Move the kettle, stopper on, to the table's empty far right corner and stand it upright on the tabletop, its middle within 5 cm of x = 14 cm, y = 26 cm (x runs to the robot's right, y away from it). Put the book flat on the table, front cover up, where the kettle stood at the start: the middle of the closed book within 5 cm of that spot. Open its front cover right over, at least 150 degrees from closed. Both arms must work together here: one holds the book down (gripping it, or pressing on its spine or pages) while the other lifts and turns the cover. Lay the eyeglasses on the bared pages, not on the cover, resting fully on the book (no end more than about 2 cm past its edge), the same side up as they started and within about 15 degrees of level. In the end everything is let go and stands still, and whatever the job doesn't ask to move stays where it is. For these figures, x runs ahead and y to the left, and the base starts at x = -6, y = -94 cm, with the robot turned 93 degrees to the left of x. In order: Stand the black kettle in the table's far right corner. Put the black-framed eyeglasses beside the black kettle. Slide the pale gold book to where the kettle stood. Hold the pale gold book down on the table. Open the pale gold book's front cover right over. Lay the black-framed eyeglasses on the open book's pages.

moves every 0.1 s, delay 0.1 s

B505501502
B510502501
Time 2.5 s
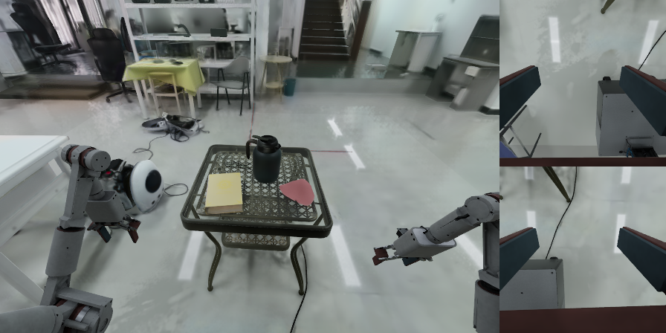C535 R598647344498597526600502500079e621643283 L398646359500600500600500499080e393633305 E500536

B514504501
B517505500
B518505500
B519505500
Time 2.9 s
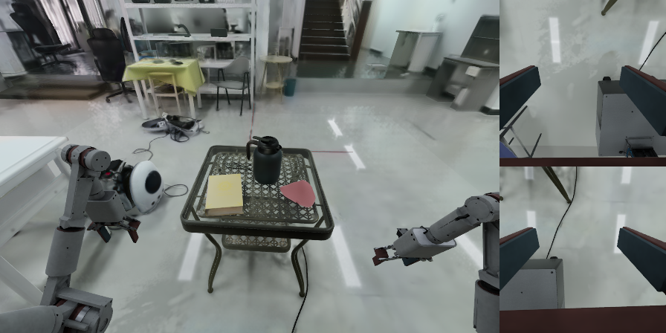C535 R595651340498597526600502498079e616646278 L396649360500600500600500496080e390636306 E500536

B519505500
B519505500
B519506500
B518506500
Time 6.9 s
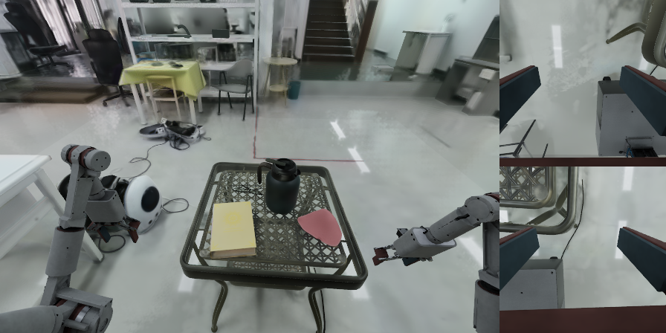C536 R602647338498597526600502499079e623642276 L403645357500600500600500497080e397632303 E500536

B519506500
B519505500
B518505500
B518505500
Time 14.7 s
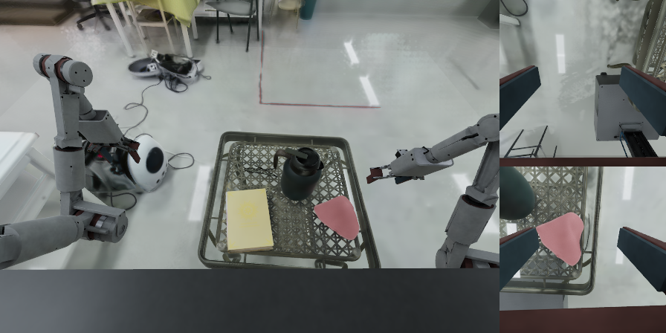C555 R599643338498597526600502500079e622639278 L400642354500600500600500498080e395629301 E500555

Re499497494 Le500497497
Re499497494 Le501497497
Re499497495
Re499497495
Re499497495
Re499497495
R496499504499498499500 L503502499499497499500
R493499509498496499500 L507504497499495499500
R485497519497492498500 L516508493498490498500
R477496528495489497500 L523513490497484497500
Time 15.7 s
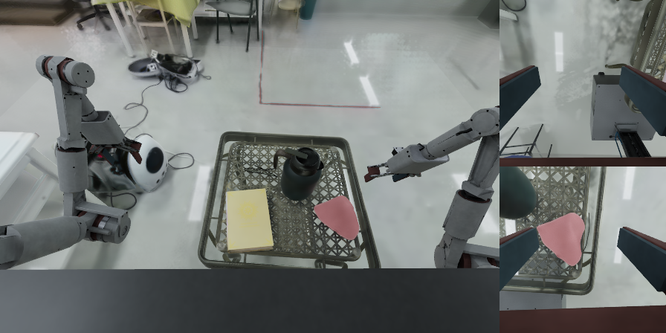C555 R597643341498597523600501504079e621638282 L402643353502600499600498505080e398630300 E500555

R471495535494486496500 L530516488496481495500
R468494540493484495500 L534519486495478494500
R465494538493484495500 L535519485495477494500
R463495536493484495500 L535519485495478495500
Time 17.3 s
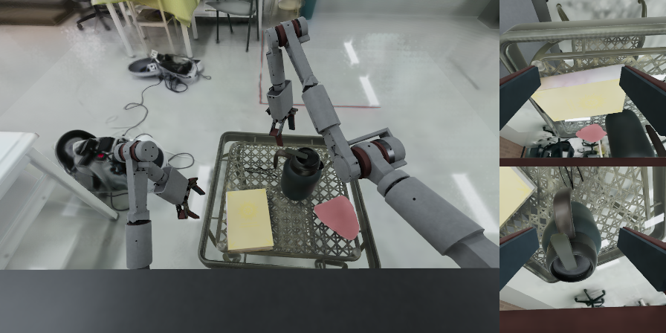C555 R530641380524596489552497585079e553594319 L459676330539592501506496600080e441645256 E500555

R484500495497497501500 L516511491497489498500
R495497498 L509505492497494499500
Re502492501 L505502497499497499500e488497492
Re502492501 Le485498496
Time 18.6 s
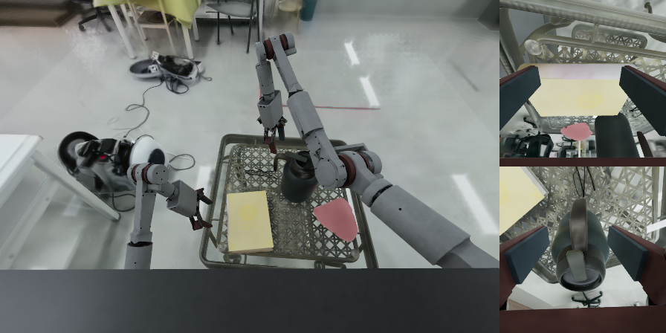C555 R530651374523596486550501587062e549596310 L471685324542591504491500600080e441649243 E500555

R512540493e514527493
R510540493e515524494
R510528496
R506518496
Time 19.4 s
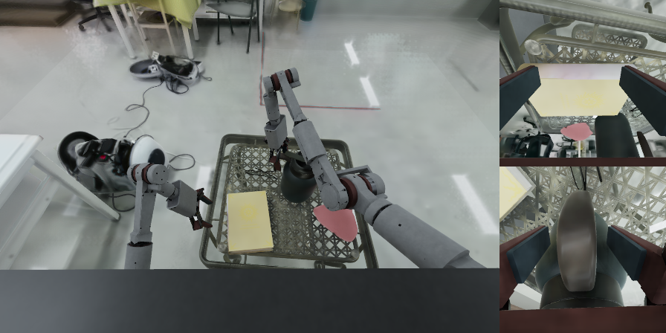C555 R536671371523596486550501587061e554609305 L471685324542591504491500600080e441649243 E500555

R500500500500500500460
R500500500500500500460
R500499500500500500460
R500499500500500500470
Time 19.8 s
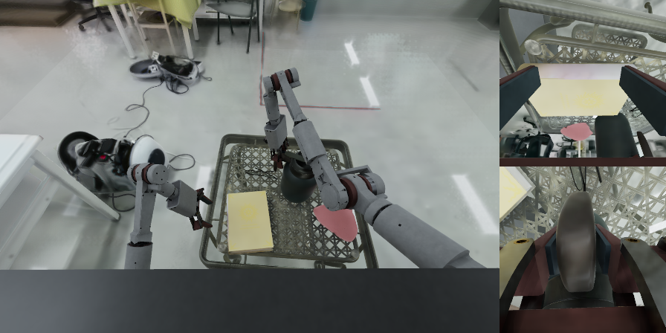C555 R536671371523596486550501587028e554609305 L471685324542591504491500600080e441649243 E500555

R500500500500500500474
R500500500500500500474
R500499500500500500474
R500495500
R500492501
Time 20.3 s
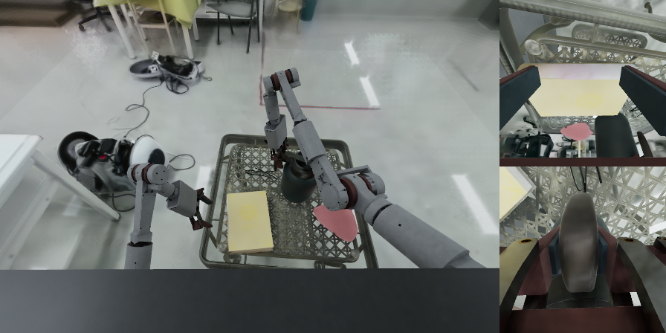C555 R536671371523596486550501587026e554608305 L471685324542591504491500600080e441649243 E500555

R500487500
R500481500
R500484501e506495507
R500489501e508496507
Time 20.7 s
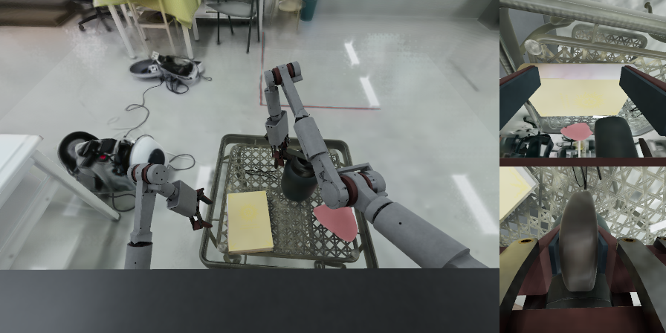C555 R536666371523596485550502587026e554607306 L471685324542591504491500600080e441649243 E500555

R502494501
R501498501
hold
hold
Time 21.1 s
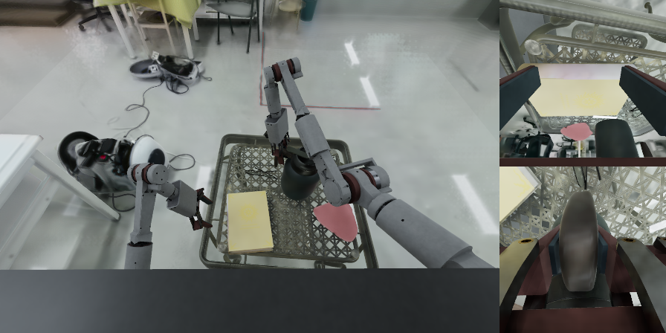C555 R536664371523596485550501587026e556607308 L471685324542591504491500600080e441650243 E500555

R503499502500498500490
R506499504500496500490
R515499510500491499490 Le477506504
R521499514500487499490 Le469508506
R530499519500482500490 L497500500
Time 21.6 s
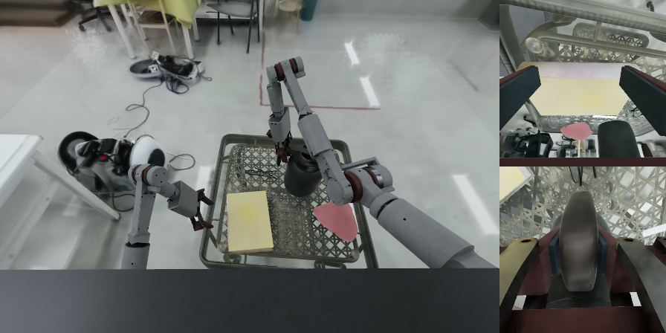C555 R540664374525596488540501592026e559608309 L471685324542591503491500600080e437651243 E500555

R536499523500478500490e530506509
R541499526500477499490e534506510 Le469506506
R544499528501475498490 Le460507508
R544499528501475499490 L498506500
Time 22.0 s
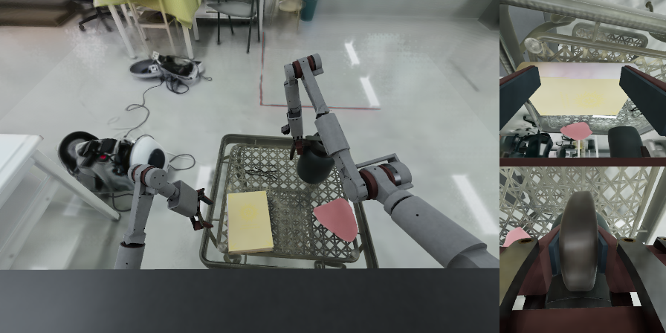C555 R555664384527596497505502600026e570611312 L471685324542591504491500600080e430652244 E500555

R543499527500476499490 L502510500
R539498524500479499490 L504520500e469504500
R534499520500481499490 L506529501e464505499
R525504515500487499490 L504532499
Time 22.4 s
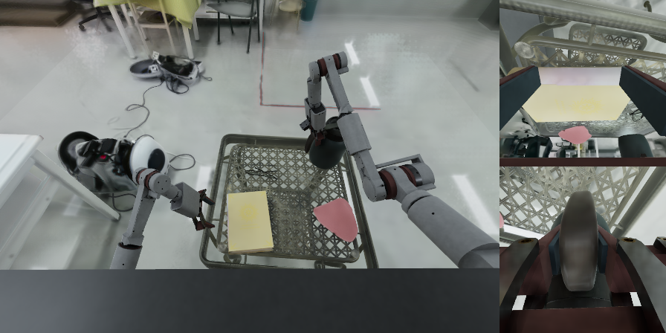C555 R572663395527596507469501595026e582613313 L472692326542591505491498600080e424654244 E500555

R518508511500491500490 L505531498
R509512505500495500490 L504523498
R503516501 L502515497e475501504
R501513500 L501506498e473501507
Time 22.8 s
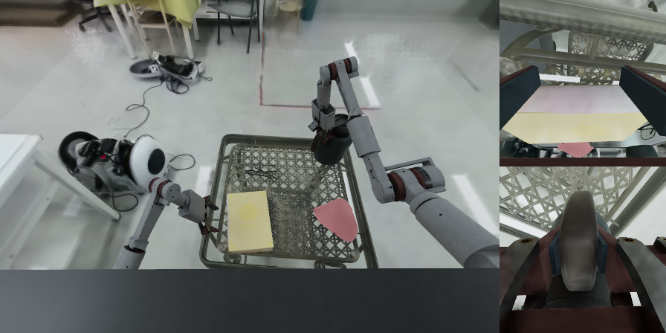C555 R578667399526596511458501591026e588615313 L474702326542591504492499600080e421654242 E500555

R500509500 L499502496
R500504500500499500532e495503496 L500500497
R500501500500499500532e495502497 L501500497
R499500500500500501527 L501500497
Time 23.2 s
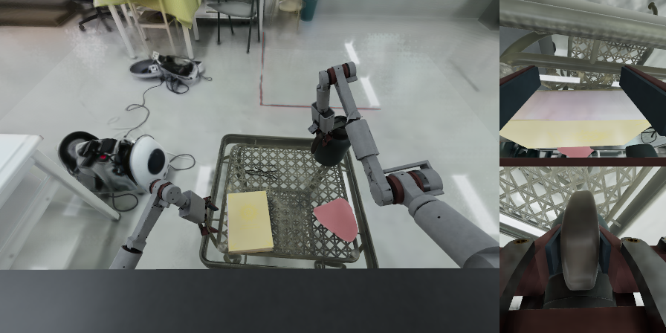C555 R579670400527596511458501591039e587616312 L474704326541591504492499600080e417655242 E500555

R500499500500500500509 L500500497
L500500499
L500499499
hold
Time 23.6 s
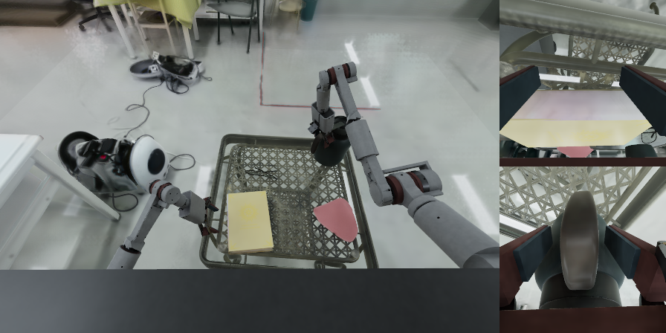C555 R579670400527596511458501591057e587616311 L474704326542591504492500600080e415655243 E500555

hold
hold
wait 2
R494498497
R488497495
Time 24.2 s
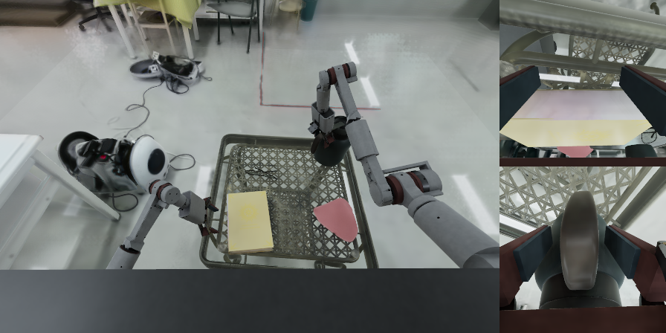C555 R579670399527596511458501591057e586616311 L474704326542591504492500600080e414655243 E500555

R475496490500501501496
R463495485500502502500
R455502485501506505500
R451508486502511508500
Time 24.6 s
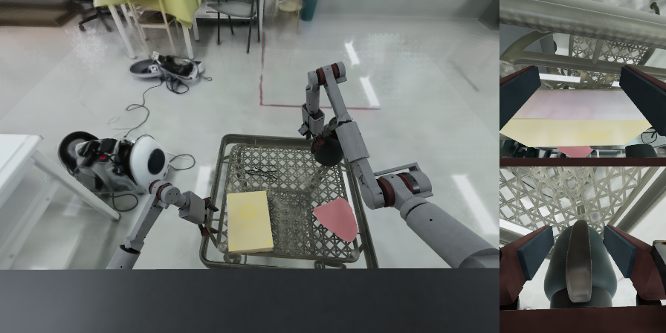C555 R566669395524596511462499592054e580617310 L474704326542591504492500600080e414655243 E500555

R450511486502512509500
R449512486501513509500
R449513486501513509500
R449512486501513509500
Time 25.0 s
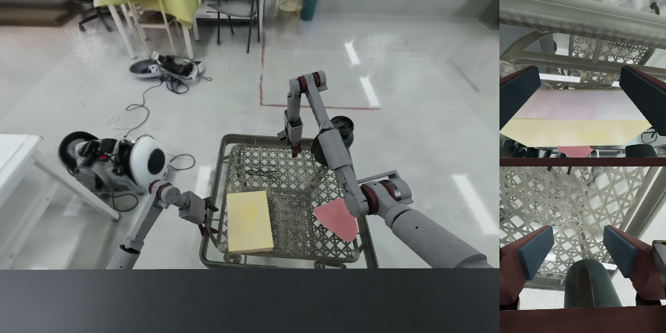C555 R545674389514599510482492598054e570619305 L474704326542591504492500600080e414655243 E500555

R449512486501513509500
R449512486502512510500e487505489
R455511487501511509500e492505491
R463510490501510506500
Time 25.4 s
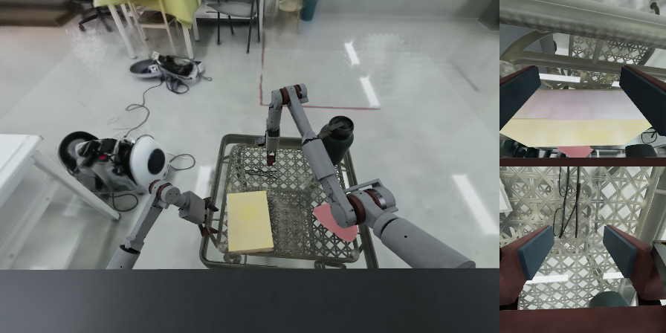C555 R523680383501599511504489599054e562620300 L474704326542591504492500600080e414655243 E500555

R473507492501507504500
R483504494500503503500
R493501498e504500502
Re506500503
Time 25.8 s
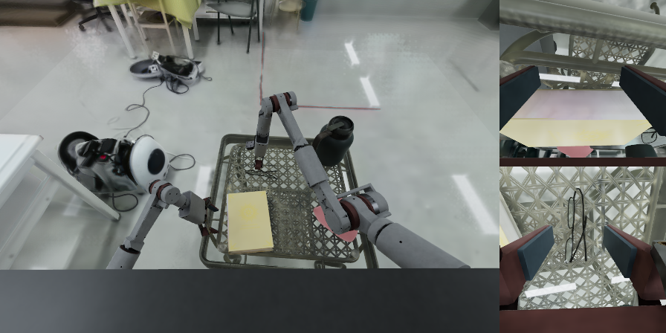C555 R512682380496599512513489598054e558621297 L474704326542591504492500600080e414655243 E500555

R503500501
hold
hold
R502507501
R504513502
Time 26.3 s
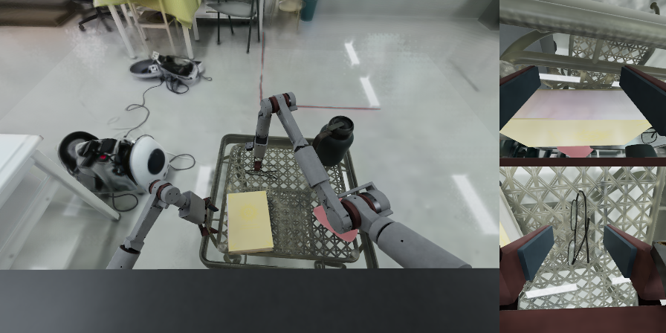C555 R512683381496599512513489598054e559622298 L474704326542591504492500600080e414655243 E500555

R507525503
R508535504
R505536503e512503503
R502534503e510499506
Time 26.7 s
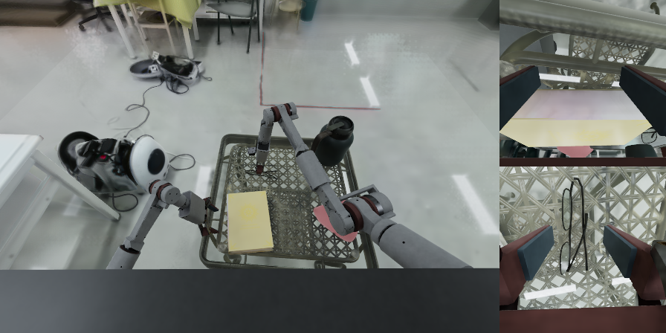C555 R514694382496599512514489598054e561623297 L474704326542591504492500600080e414655243 E500555

R503524504
R501515502
R500507500
hold
